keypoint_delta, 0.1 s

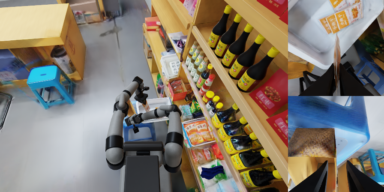R -144 1238 579, -22 88 43, -89 0 -46, 29. L -16 1097 667, 33 92 -23, 80 -40 -44, 8. Camera 1306, -2 83 56, 100 2 0

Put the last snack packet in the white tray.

R501494497505500503497501499 L523503498505499510512496505
